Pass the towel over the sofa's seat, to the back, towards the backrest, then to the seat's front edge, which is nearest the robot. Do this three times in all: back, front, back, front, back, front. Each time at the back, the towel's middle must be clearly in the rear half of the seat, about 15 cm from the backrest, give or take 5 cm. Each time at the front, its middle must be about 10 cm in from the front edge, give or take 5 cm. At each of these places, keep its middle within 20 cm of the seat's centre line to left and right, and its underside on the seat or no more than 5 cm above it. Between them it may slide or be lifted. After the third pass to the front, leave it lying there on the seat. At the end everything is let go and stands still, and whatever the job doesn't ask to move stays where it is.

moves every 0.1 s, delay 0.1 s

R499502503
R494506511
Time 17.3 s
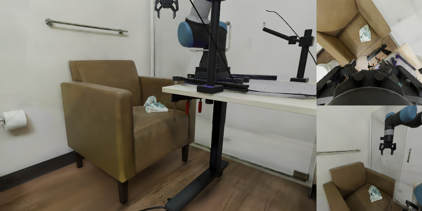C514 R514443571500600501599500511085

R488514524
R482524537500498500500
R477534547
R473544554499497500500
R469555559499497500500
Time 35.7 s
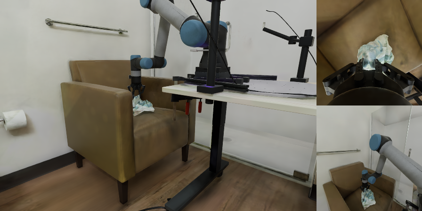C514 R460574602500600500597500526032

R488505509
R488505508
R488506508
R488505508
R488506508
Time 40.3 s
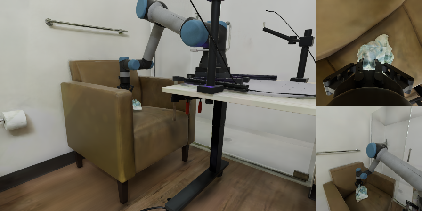C514 R437578623500600500597500526032

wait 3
R505499496
R509499492
R512498489
R512497490
R512496491501500501490
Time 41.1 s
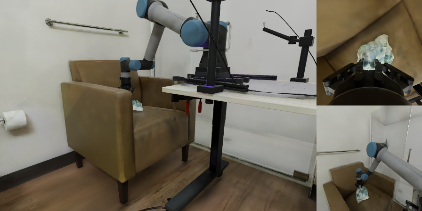C514 R440578620501600499597500526032

R512496491
R512495491
R509495494
R509495494
R509495494
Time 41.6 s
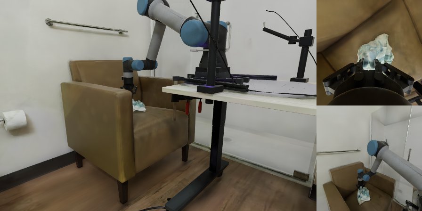C514 R445578615500600500597500526032

R512495491
R512495492
R512495492
R512495492
R512495491
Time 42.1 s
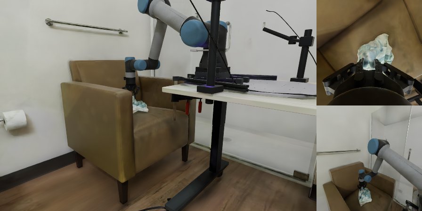C514 R451577610500600500597500526032

R509495494
R509495494
R509495494
R512495491
R512495491
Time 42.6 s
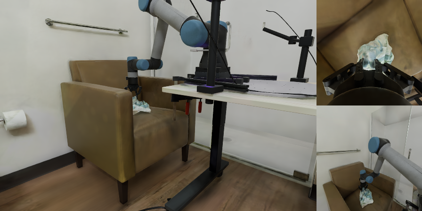C514 R455577606500600500597500526032

R512495491
R512495491
R512495492
R509496494
R509496494
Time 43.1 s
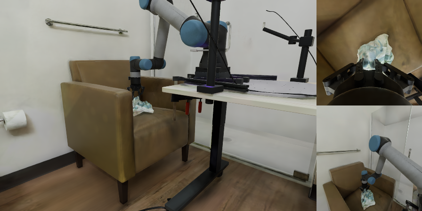C514 R461576601500600500597500526032

R509496493
R512495491
R511495491
R512495491
R512496491
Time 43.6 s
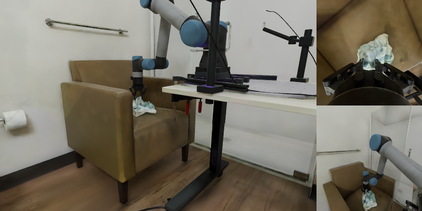C514 R465576596500600500597500526032

R512496492
R509496494
R508496494
R509496493
R512496492
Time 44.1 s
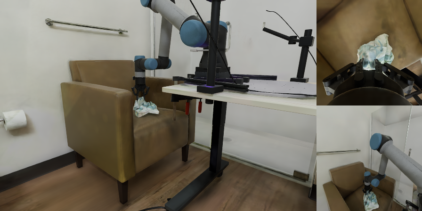C514 R470575592500600500597500526032

R512496492
R512496491
R512496491
R512496491
R509496494
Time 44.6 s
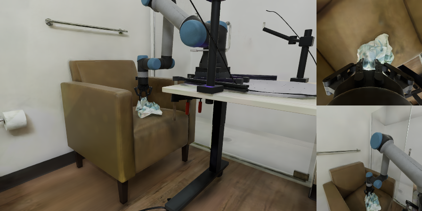C514 R476575587500600500597500526032

R508496494
R509496493
R512496491
R512497491
R512497491
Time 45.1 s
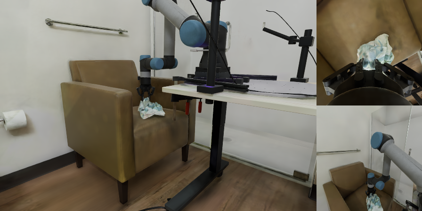C514 R481575583500600500597500526032

R512497491
R513497490
R509497494
R500497502
R492498509
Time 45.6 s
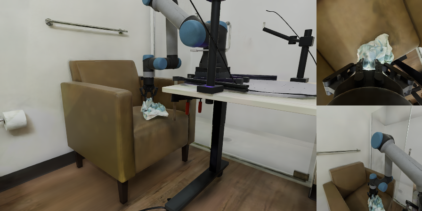C514 R485574579500600500597500526032

R487498513
R486498513
R486498513
R487498513
R487498513
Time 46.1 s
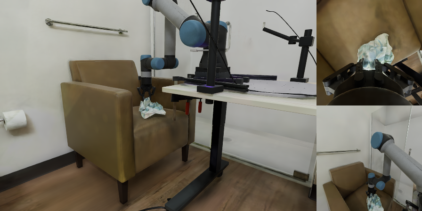C514 R479574584500600500597500526032

R490499509
R489499509
R489500509
R487500512
R488501511
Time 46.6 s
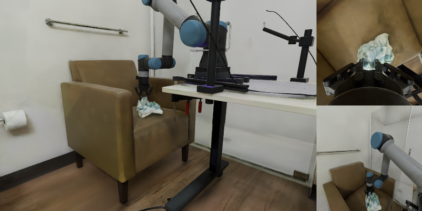C514 R475574589500600500597500526032

R487501511
R487501511
R487501511
R491501508
R490501508
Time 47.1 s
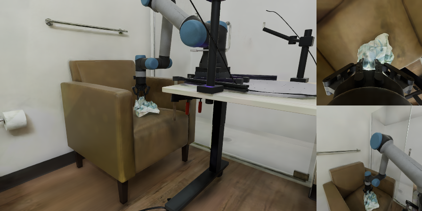C514 R469575594500600500597500526032

R490501509
R487501511
R487501511
R487501511
R487501511
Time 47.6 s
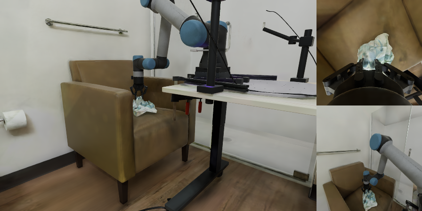C514 R464575598500600500597500526032

R488501511
R490501508
R490501508
R490501508
R488501511
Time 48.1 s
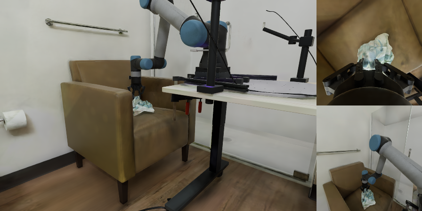C514 R460575602500600500597500526032

R487501511
R487502511
R487502511
R488502511
R490501508
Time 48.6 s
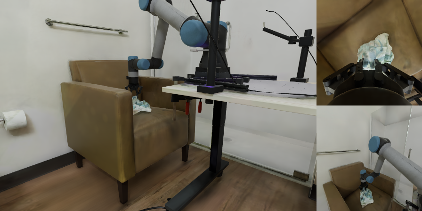C514 R454576608500600500597500526032

R490501508
R489501509
R487501511
R487501511
R488501511
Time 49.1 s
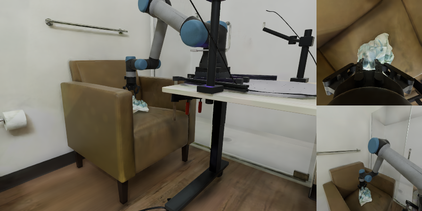C514 R450576612500600500597500526032

R487501511
R487502511
R490501508
R491501508
R490501508
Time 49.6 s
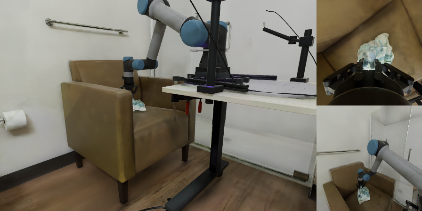C514 R445577616500600500597500526032

R487502511
R487502511
R487501511
R487501511
R487502511
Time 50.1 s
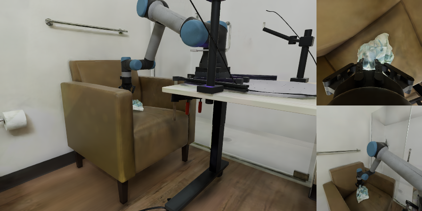C514 R439577621500600500597500526032

R491502508
R499501500
R508499492
R511498488
R511496489
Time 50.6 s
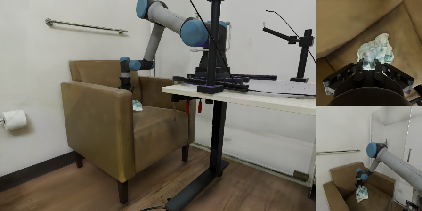C514 R440578621500600500597500526032

R511496490
R512495491
R512495491
R508495494
R508495494
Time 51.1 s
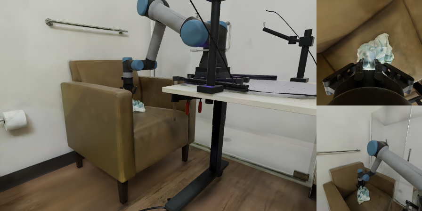C514 R445578615500600499597500526032

R509495494
R512495491
R512495492
R512495491
R512495492
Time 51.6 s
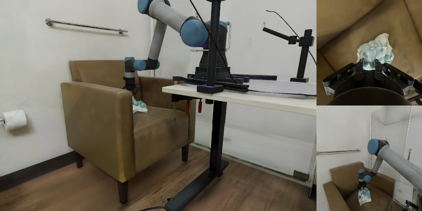C514 R450578611500600500597500526032

R512495491
R509495495
R509495494
R509495494
R512495491
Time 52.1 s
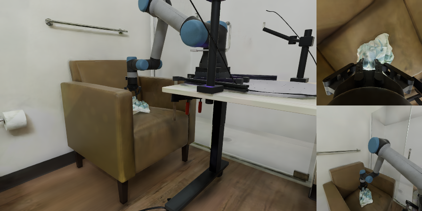C514 R454577607500600499597500526032

R512495492
R512495491
R512495491
R512495491
R509496495
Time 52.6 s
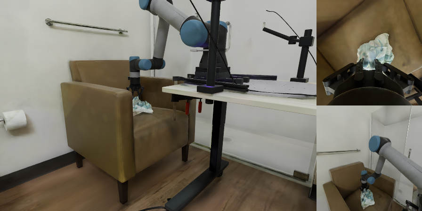C514 R460576601500600500597500526032

R508496495
R509496494
R512495491
R512495491
R512495491
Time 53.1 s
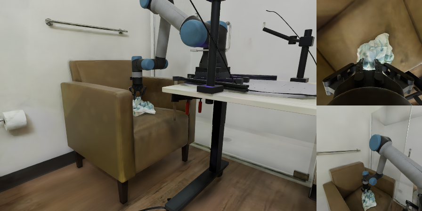C514 R465576597500600500597500526032

R512496491
R512496491
R508496494
R508496494
R509496494
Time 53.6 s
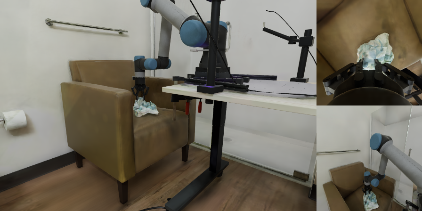C514 R469576593500600500597500526032

R512496491
R512495491
R512495491
R512496492
R512496492
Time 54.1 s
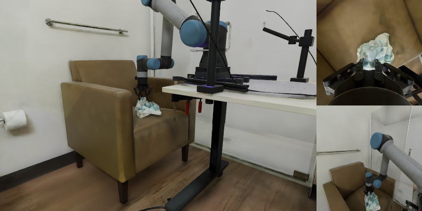C514 R475575588500600500597500526032

R509496494
R509496494
R509497493
R512497491
R512497491
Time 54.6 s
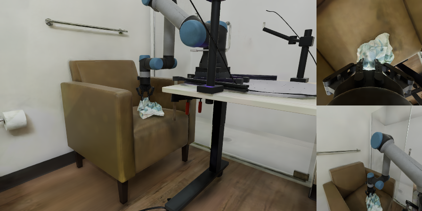C514 R479575584500600500597500526032

R512496491
R512497491
R512497491
R509497494
R505500497
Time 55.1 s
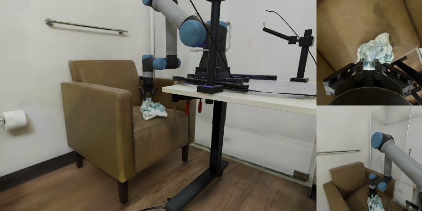C514 R485574579500600500597500526028

R501502500501500500472
R500502501501500500540
R500501501500500500540
R500498501500500500540
R500497501500500500540
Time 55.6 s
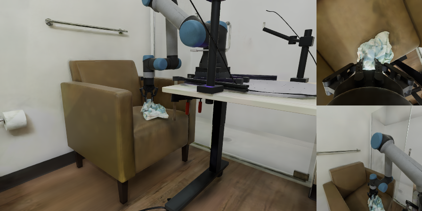C514 R485575579500600500597500526045

R500485502501500500540
R500475501500500501528
R500457501500500501516
R500449501500500500505
R500442502
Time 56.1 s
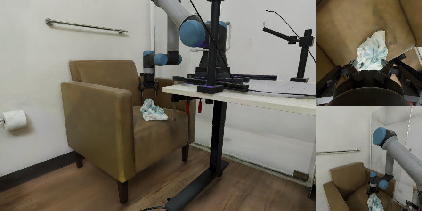C514 R485563579500600499597500526085

R500442502
R500462501
R500482501
hold
hold
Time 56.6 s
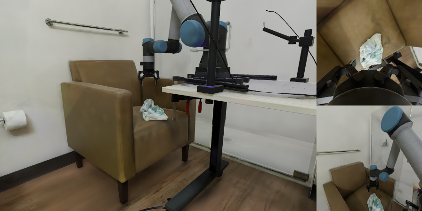C514 R485549579500600500597500526085

hold
hold
hold
hold
hold
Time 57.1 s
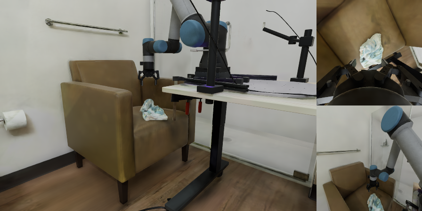C514 R485549579500600500597500526085

hold
hold
hold
hold
hold
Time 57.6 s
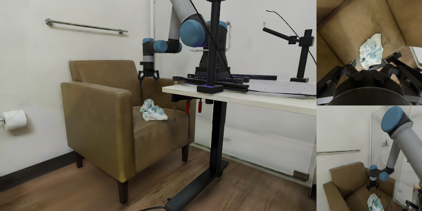C514 R485549579500600500597500526085

done
